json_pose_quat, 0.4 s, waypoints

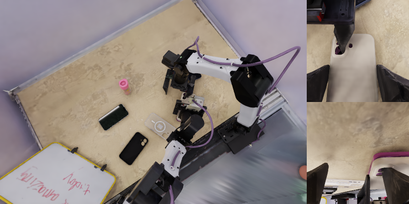R 298 -149 21, -14 8 -99, -73 -68 5, 90. L 218 -160 37, 61 -64 -46, -72 -69 1, 75. Camera 185 62 837, 17 -11 -98, -54 -84 0
{"right": {"position": [0.298, -0.149, 0.021], "rotation": [0.011, -0.913, 0.400, 0.081], "gripper": 0.090}, "left": {"position": [0.218, -0.160, 0.037], "rotation": [0.209, 0.788, -0.333, 0.474], "gripper": 0.075}}

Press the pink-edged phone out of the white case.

{"right": {"position": [0.301, -0.151, 0.034], "rotation": [0.007, -0.915, 0.396, 0.075]}, "left": {"rotation": [0.208, 0.789, -0.333, 0.472], "gripper": 0.058}}
